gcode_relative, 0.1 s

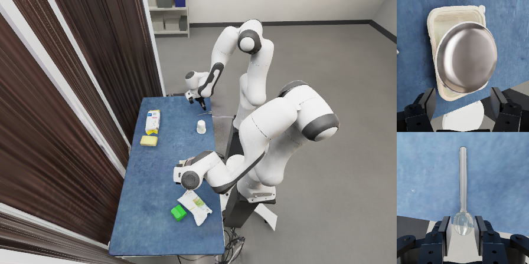R 299 -351 79, -29 -10 -95, 32 -95 0, 24. L 318 257 196, 0 -53 -85, 2 -85 53, 54. Camera 265 714 1116, 5 -62 -78, -100 -7 -1

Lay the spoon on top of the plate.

T2 G91 G1 X0.0 Y0.0 Z0.0 A0.0 B0.0 C0.0 S56.5
